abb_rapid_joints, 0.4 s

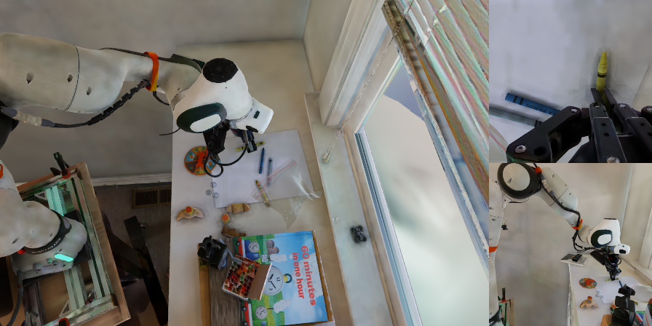R joints 9 12 -12 -119 2 144 5, 635 -32 16, 21 -3 -98, 15 99 0, 7. Camera 405 -465 850, 20 41 -89, 90 -43 1
MoveAbsJ [9.2,12.2,-12.0,-118.6,1.8,143.9,4.5], vmax, fine, tool0;
g_MoveTo 6.9;

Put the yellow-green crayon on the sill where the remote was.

MoveAbsJ [8.5,8.8,-13.0,-114.6,1.5,136.7,2.5], vmax, fine, tool0;
g_MoveTo 0.3;
